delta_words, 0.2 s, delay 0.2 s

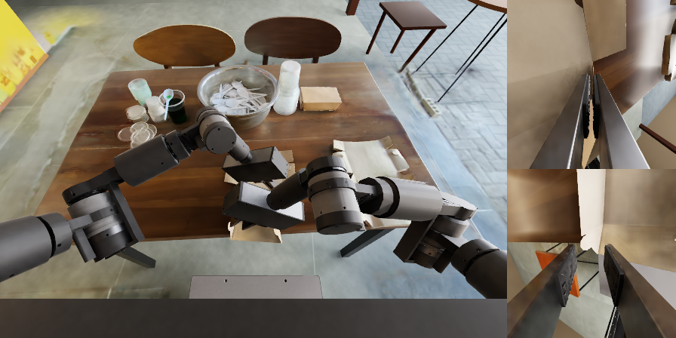R -40 542 195, -50 87 4, 86 50 -7, 26. L 61 581 321, 52 85 -6, 83 -52 -22, 2. Base. Head 0 56. Camera 618, -1 83 55, 100 1 0

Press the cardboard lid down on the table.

R right 10 up 6 away 4 tipaway 0 L left 1 down 2 tipaway 0 close 2 B500500500
